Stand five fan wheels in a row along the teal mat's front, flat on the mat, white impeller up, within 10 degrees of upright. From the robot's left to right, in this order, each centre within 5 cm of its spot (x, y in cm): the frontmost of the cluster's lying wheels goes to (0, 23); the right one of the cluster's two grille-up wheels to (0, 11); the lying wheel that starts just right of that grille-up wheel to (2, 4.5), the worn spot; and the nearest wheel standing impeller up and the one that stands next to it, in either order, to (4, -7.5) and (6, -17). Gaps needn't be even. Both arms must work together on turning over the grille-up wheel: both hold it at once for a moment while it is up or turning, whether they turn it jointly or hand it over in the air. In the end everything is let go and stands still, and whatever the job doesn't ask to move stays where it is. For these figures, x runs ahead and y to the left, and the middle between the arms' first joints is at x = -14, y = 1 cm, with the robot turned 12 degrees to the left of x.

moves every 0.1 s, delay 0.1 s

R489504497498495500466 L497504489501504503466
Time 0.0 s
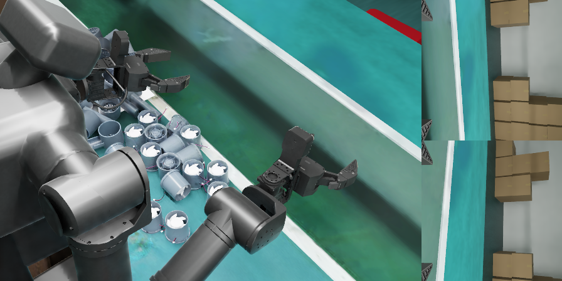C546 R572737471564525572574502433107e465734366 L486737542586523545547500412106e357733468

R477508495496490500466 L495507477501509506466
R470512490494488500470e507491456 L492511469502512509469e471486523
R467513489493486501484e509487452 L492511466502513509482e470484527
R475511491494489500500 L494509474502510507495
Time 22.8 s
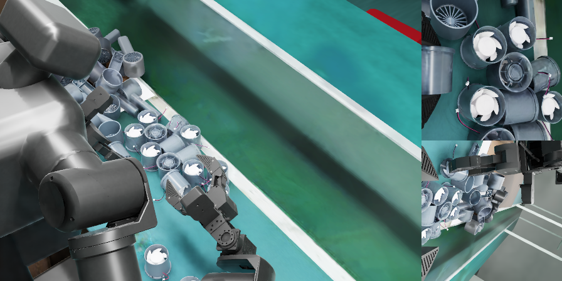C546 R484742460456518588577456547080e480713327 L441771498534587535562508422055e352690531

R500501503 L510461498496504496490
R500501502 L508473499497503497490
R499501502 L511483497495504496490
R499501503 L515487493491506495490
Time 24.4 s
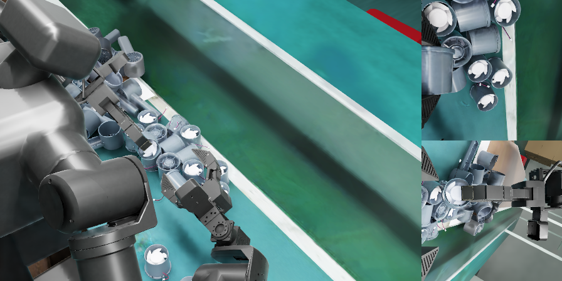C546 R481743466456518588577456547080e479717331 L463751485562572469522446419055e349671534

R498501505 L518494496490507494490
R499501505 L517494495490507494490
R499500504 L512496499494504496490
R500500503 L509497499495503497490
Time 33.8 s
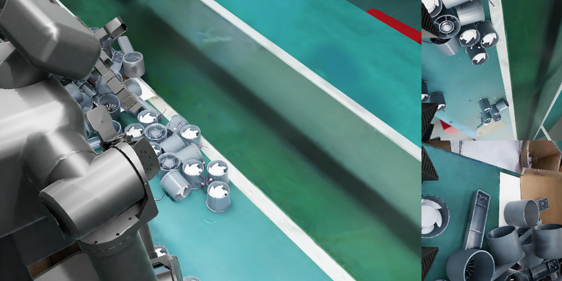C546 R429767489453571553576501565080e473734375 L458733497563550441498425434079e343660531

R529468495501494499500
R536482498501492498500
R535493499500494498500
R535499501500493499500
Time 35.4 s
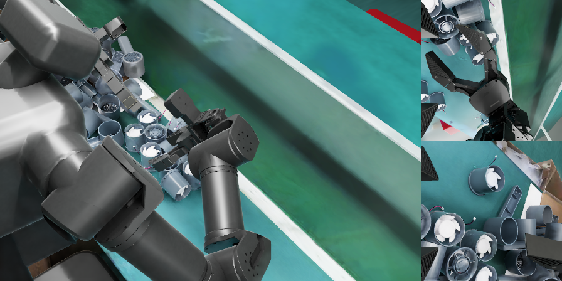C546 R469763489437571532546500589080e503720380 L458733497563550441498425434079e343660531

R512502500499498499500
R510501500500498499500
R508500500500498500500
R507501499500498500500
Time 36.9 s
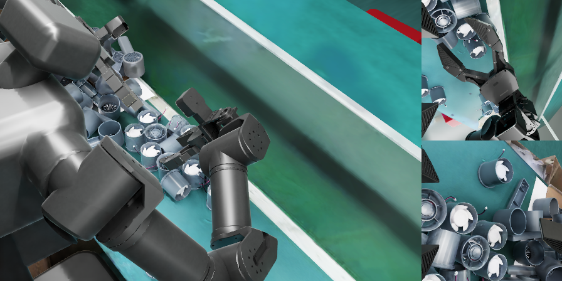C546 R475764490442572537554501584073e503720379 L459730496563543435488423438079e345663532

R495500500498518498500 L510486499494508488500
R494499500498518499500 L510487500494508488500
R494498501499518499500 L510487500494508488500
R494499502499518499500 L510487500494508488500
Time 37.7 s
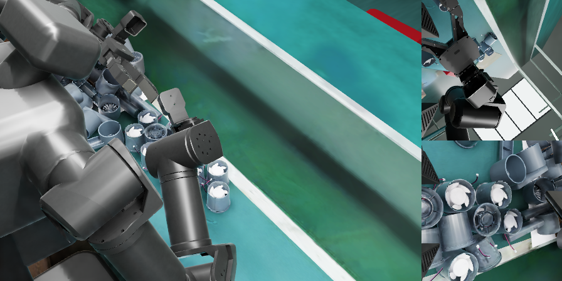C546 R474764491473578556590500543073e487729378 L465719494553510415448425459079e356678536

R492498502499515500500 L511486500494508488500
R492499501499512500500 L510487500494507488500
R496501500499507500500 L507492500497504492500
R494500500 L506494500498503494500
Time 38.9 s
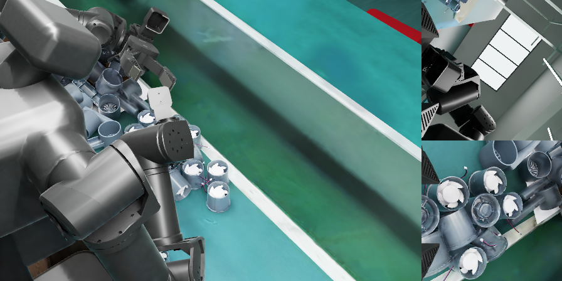C546 R472764492484579559596500527073e478733381 L470709493533484407421441482079e371692537

hold
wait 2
R501503500500501500500
R501506501500503500500
R500507501500503500500
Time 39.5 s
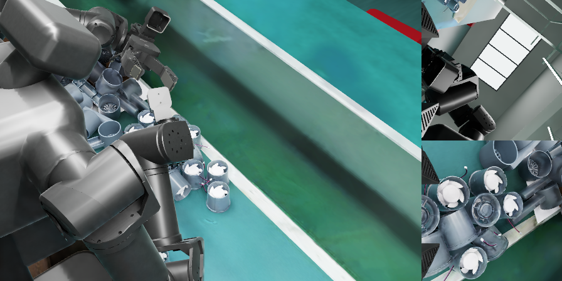C546 R472765492485579559597500525073e476733381 L471709493533485407421441482079e372693537

R500507500
R501508500
R502508499
R501508499
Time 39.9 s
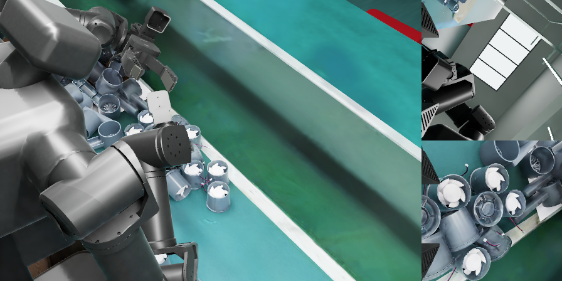C546 R471767492485579560597500524073e474734380 L471709493533485407421441482079e372693537

R502508499
R501508499
R502508499
R501508499
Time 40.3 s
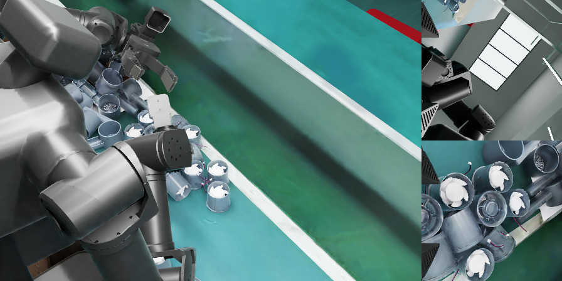C546 R471770492486579560597500524073e473734379 L471709493533485407421441482079e372693537

R502507499
R501505499
R502502499
R502502499
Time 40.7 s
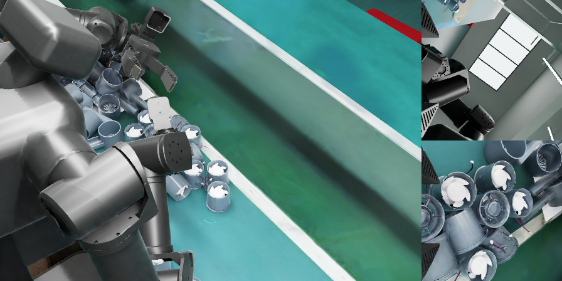C546 R471771492486579560597500524073e472734378 L471709493533485407421441482079e372693537

R502502499
R502502499
R501502499
R501502499
R501501499
R501501498500501500494
R501501497500501500494
R500501498500500500495
hold
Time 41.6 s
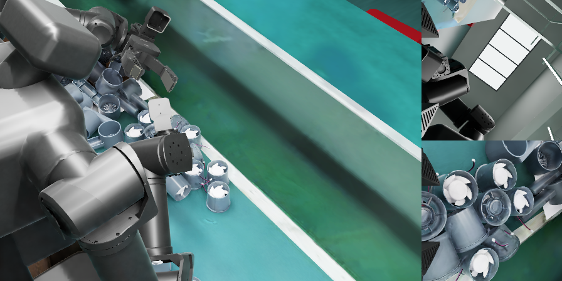C546 R472771492486579560597500523068e472734377 L471709493533485407421441482079e372693537

hold
hold
hold
R499500499500500500479
R500500499500500500479
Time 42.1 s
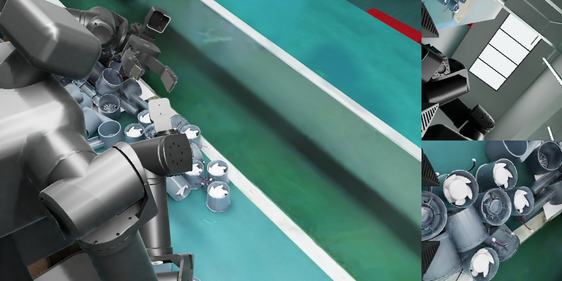C546 R472771492486579560597499523064e472734377 L471709493533485407421441482079e372693537

R500500500499500500484
R499500500499500501487
R499484499500500500487
R500468499500500500487
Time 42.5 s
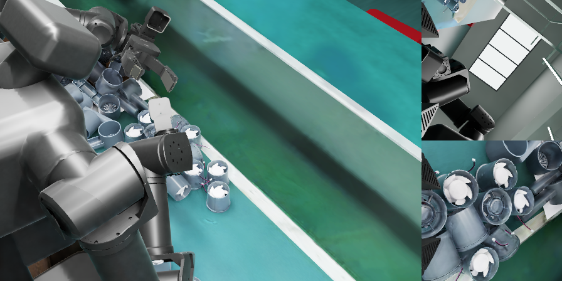C546 R472771490486580559597501523060e473734378 L471709493533485407421441482079e372693537

R501452503506497497490
R503446504510495495490
R501459498513493494490
R501471497516491493490
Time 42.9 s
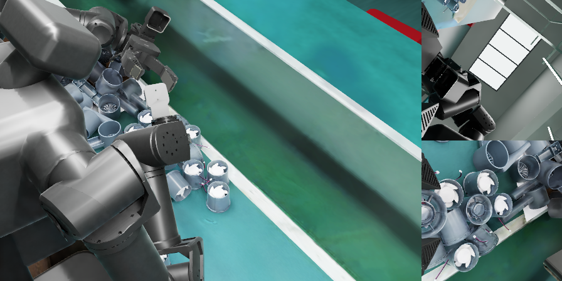C546 R472752491485573567595493529060e477732375 L471709493533485407421441482079e372693537

R501482492515491493490
R503483491515492493490
R503482492516492493490
R504484492516492493490
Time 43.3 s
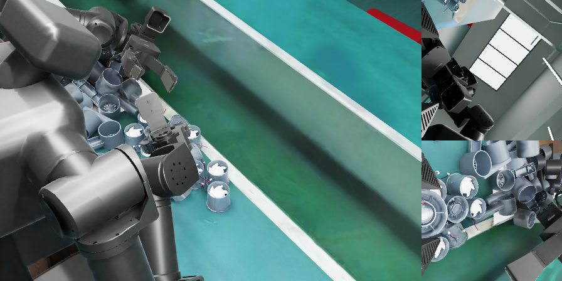C546 R471744489481556580589476538060e475731357 L471709493533485407421441482079e372693537

R504485491515492493490
R505485491515493492490
R505484492515492492490
R503485492515492492490
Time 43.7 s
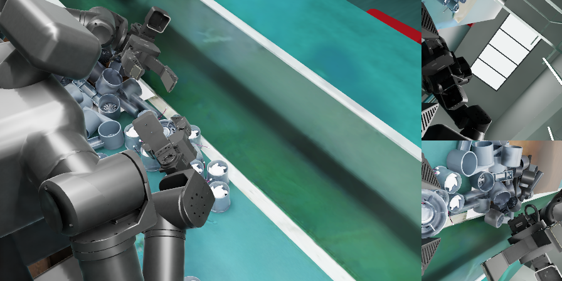C546 R471737486474538589581459542060e475725343 L471709493533485407421441482079e372693537

R505484493515492492490
R503485493515491493490
R505484494516492492490
R505483495516492492490
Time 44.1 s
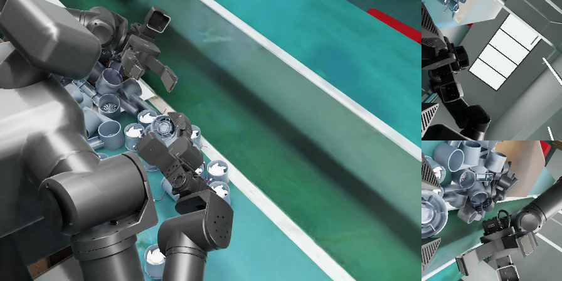C546 R472730483465520592571442540060e479722338 L471709493533485407421441482079e372693537

R504482495516492492490
R505481495516492492490
R504482495516491492490
R504481496516491492490
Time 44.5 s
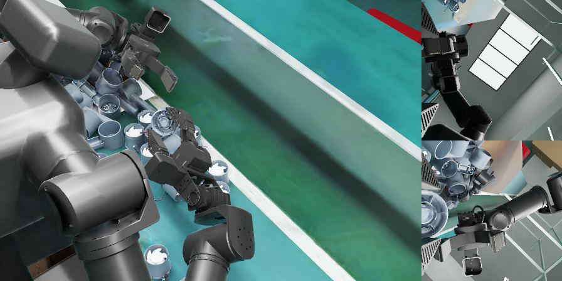C546 R472722480453501588558425532060e485722343 L471709493533485407421441482079e372693537

R503480497516491492490
R502480497516491492490
R502480497517491492490
R502480497517492492490
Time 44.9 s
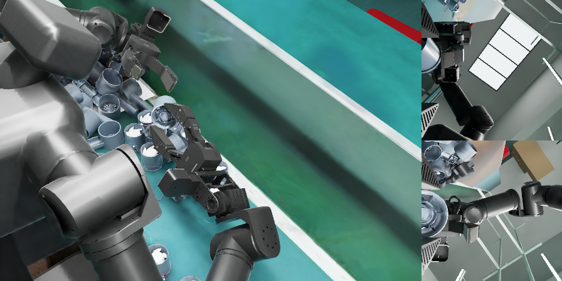C546 R472716477443488581548415522060e490723351 L471709493533485407421441482079e372693537

R503480497517492492490
R502480496517491493490
R502482498514492493490
R502484499512493494490
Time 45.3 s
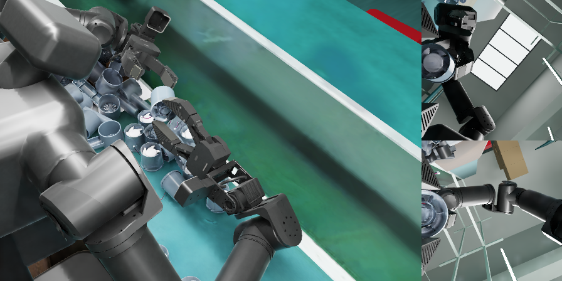C546 R473709475431476568538407506060e495724364 L471709493533485407421441482079e372693537

R501489500507496497490
R501494503503499499490
R499497502
R499497501
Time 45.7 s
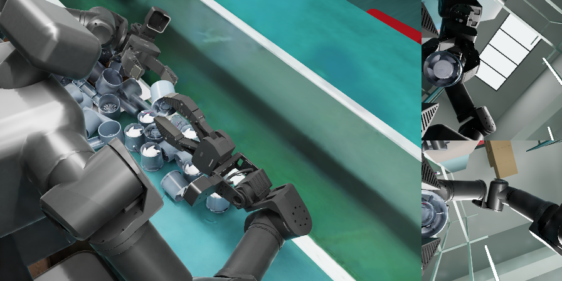C546 R473707475429474566536407503060e497724369 L471709493533485407421441482079e372693537

R500497501
R500497501
R500498500
hold
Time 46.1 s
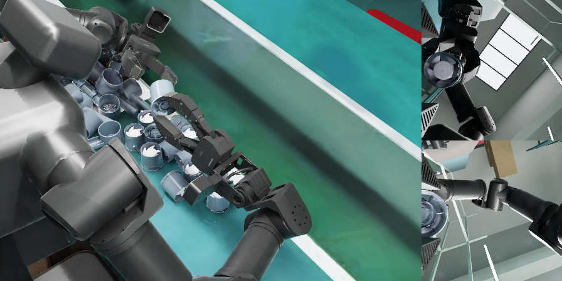C546 R473707475429474566536407502060e497724369 L471709493533485407421441482079e372693537

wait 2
L503498490
L507497481
L504497484
L503498486
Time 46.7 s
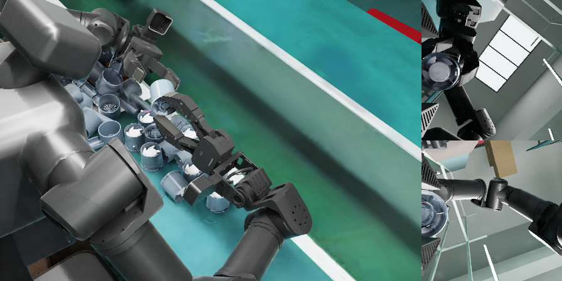C546 R473707475429474566536407502060e497724370 L473708489533485407421441481079e372693537

L504498486
L503497485
L502498488
L502499490
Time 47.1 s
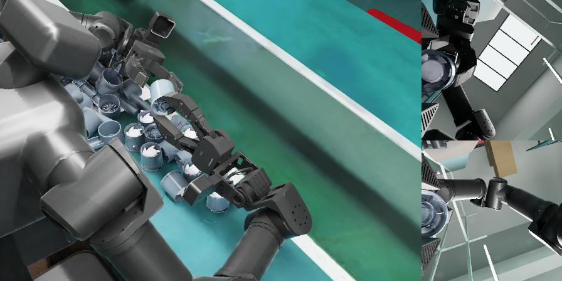C546 R473707475429474566536407502060e497724370 L475707484534485407421441481079e373694537

L502500491
L502500491
L501500491
L501499492
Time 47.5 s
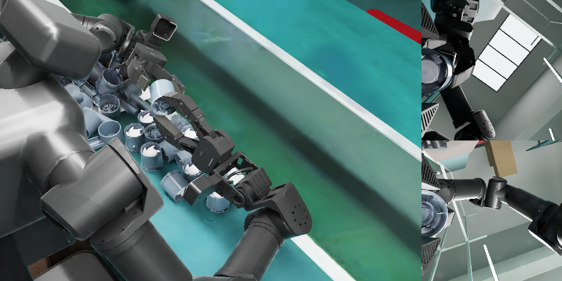C546 R473707475429474566536407502060e497724370 L476707481534485407421441481079e374694537

L501500494
L500500497
hold
hold
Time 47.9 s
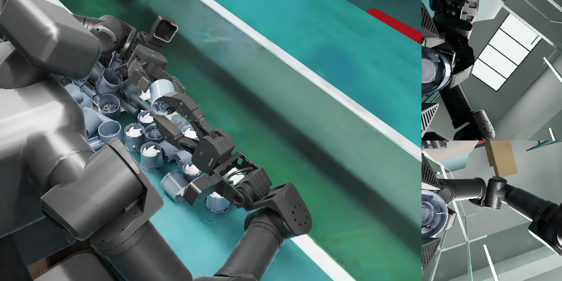C546 R473707475429474566536407502060e497724370 L476706480533485407421441481079e374695537

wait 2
L500501499499501500461
L500501499500500500461
L500501500500500500467
L499500501500500500485
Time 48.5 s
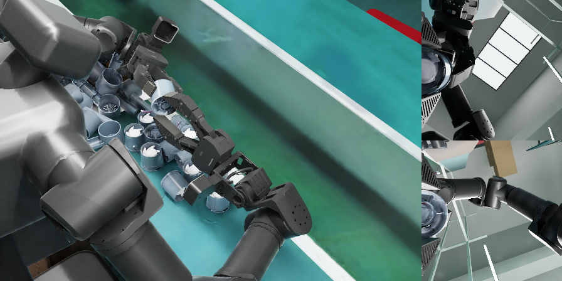C546 R473707475429474566536407502060e497724370 L476706479533484407421441482054e374695536

L500500501500500500486
L500500500500500500486
L500500500500500500486
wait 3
R500500500500500500521
R500499500500500500521
R500499500500500500518
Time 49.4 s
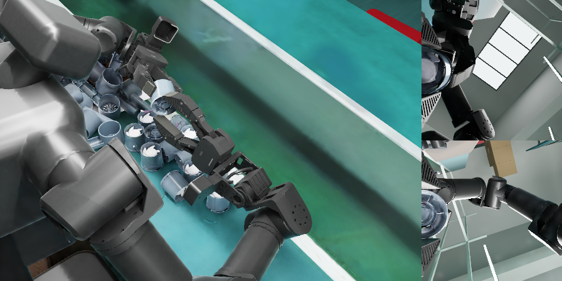C546 R473706475429474565536407502073e497724370 L476706479533484407421441482054e374695537

R500500500500500500507
R510505490
R520509480
R518508485e514490491
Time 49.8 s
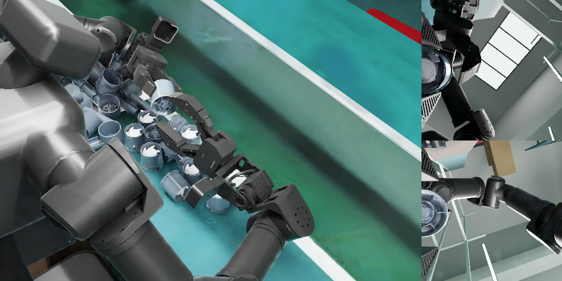C546 R476708471429474565536407502080e499722369 L476706479533484407421441482054e374695537

R518511486496499497500e519485491 L496504508502500500490
R519517482493497495500 L492508517504500500490
R518515485494498496500 L493507516503500501490
R508516494492497493500 L492511505508500501490
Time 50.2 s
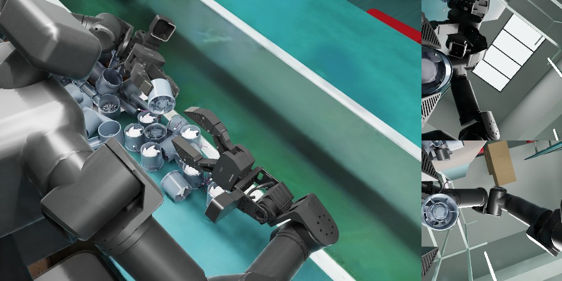C546 R484712465427480565533406507080e507716366 L473709484533488406422441480054e372693537

R502521500488494489500 L488517497514501501490
R500522503486494488500 L485519494517501501490
R498522505485494488500e527468503 L485520491518501501490
R496522504485493488500e525468506 L485521490518502501490
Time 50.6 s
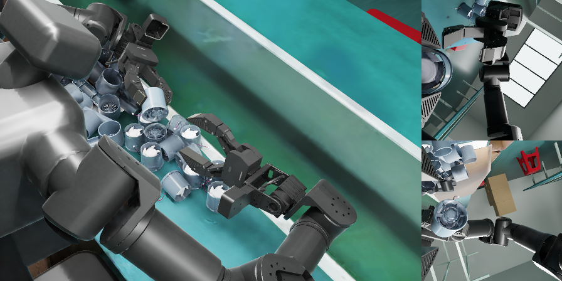C546 R484721466421503561516405527080e516706367 L468718482532511406423445467054e368688538

R497522504485492488500 L484520489518502501490
R497522505485493488500 L484520489518502502490
R498522505485493488500 L484520489518502502490
R497521504485493488500 L485519489518502501490
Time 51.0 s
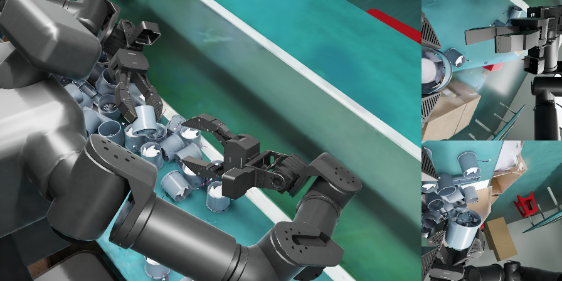C546 R483730468418529550497411546080e524696371 L463728478530537412425452455054e363682538

R497522505485493488500 L484519490519502501490
R496521505486493488500 L484520489519502501490
R496521505486493488500 L484520489518502501490
R496520505486493489500 L483520489518502502490
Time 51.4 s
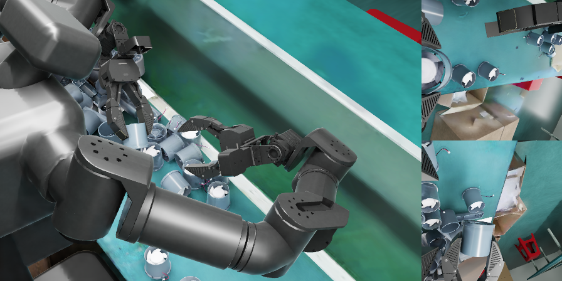C546 R483739470422552535478425562080e527689379 L457737475527560425425464444054e360679538

R497520505485493489500 L484520489518502502490
R497521505485493488500 L484519488518503501490
R497520505486493488500 L484519488518503501490
R497520505486493489500 L484519487518503501490
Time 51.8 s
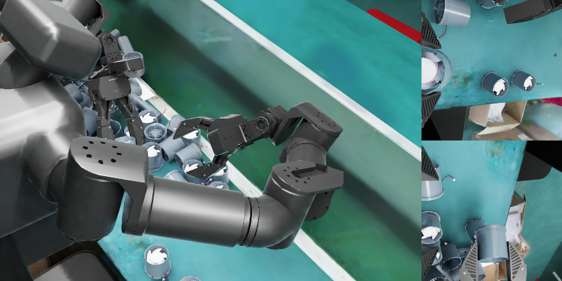C546 R482748472430570515460444573080e527684390 L450747472523580444426477437054e363679539

R498521505485493489500 L484519487518503501490
R498521505485493488500 L484520487518503501490e531527500
R498521505486494488500 L485520488518503501490e540534496
R498519505487494489500 L488524488514502501490
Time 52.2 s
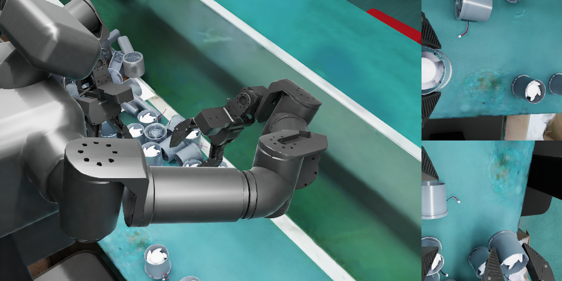C546 R481756474443582494446468577080e524682403 L444756468519593467425492434054e373688539

R498517504488495491500 L492529492511502500490
R498513504491496493500 L492528493508501501490
R499510502493497495500 L492524493504501502490e512509496
R499507501495498496500 L497520496e505496502
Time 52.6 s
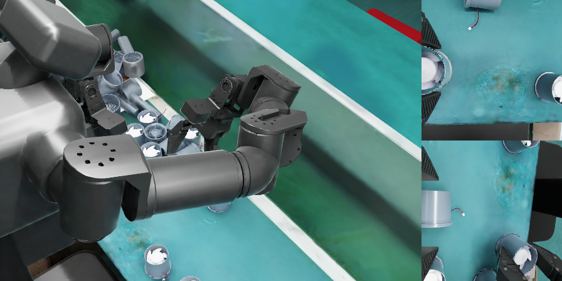C546 R481761475453586480438484577080e519682413 L441767465517596478424499435054e382698536

R499505501497498497500 L498517501
R500504500497498498500 L497514499
R500503500498499499500 L498511499501500501490
R499503500498499499500 L497510499e506492504
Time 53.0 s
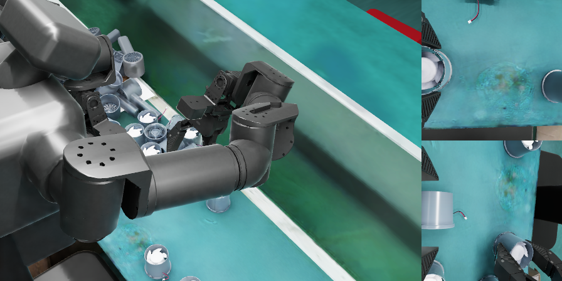C546 R481763476456586476437489577080e517682417 L441773466517597480424500435054e383697537

R499504499 L498508498e507489505
R498503499498499499500 L499508502
R499503499 L500507501
R499503500498499499500 L499507500
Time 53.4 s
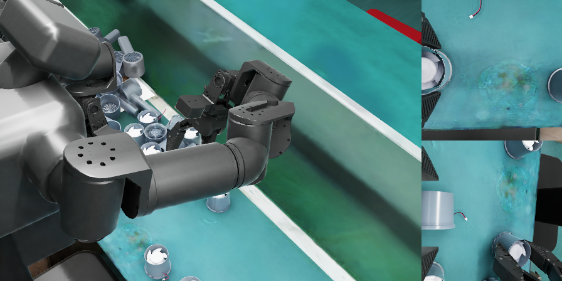C546 R481763476457587474436491576080e515683419 L441776465517597480424500435054e384695537

R499502499 L499504499
R498502499e500496502 L498502499e504495502
R499501498 Le505495502
L501500502
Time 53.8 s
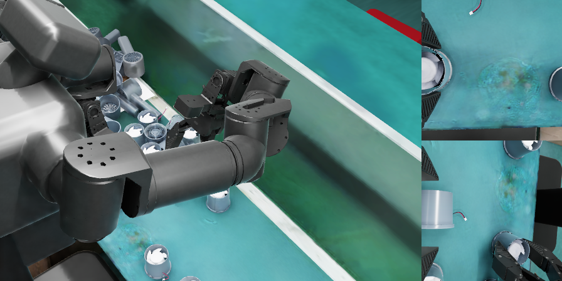C546 R480764476458586472435493576080e515683420 L441777465516597480424499435054e384695538

hold
hold
hold
hold
R500504499500501500500 L500500500501500500520
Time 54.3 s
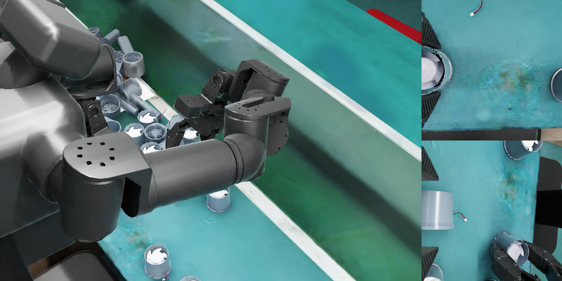C546 R480764476458586472435493576080e515682420 L441777465517597480424500435054e384694538

R500507499 L500500500501500500520
R500510497500502500500 L501499499500501499518
R498512497 L500500499500501500508e504492503
R498513497 L498488500e506487505
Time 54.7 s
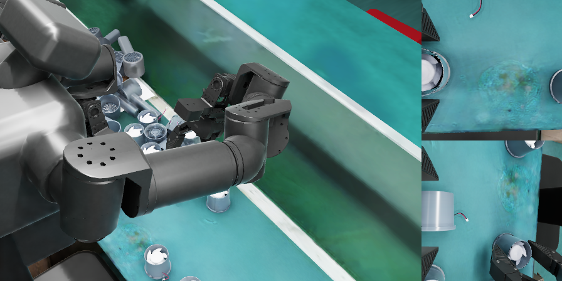C546 R480767475457587474437492577080e515683419 L440777465516597480424500435073e385693538

R497514497500501500500 L500476504
R496513498 L503469503
R497511498 L502472504
R498509498 L503476504
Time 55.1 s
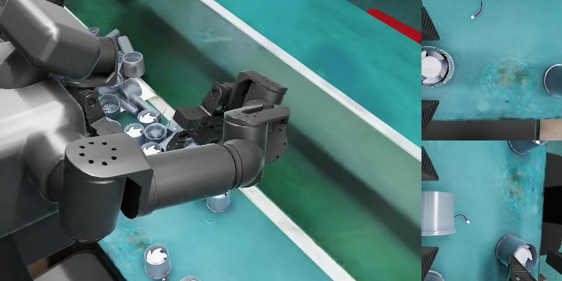C546 R480772474457587474438493578080e514686419 L439767465515597480424499436073e387688540

R497507499 L502481503e503479506
R498505499 L502489502e503481505
R498505500 L500492503
R498506499 L498491501
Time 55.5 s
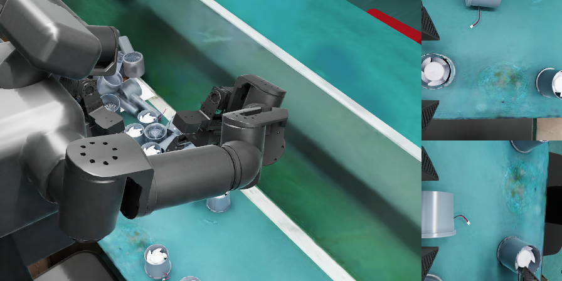C546 R479774474457587474438493578080e513687419 L440761466516597480424500435073e388683542

R497506499 L500490501
R497505499 L501491501
R498504500e497508499 L501492501e500486503
R498505500e497508498 L500492501e500485503
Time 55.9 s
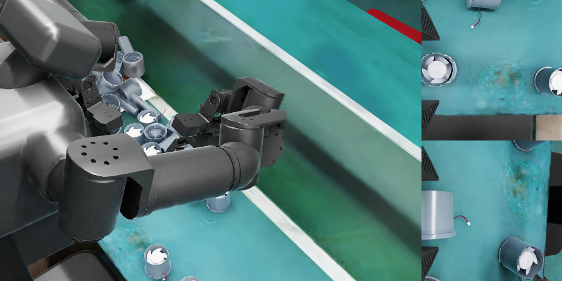C546 R479777473458587474437493578080e512689419 L440757466516597481424500435073e389680543

R497504500 L499493502
R499503500 L499495501
L499498500
hold
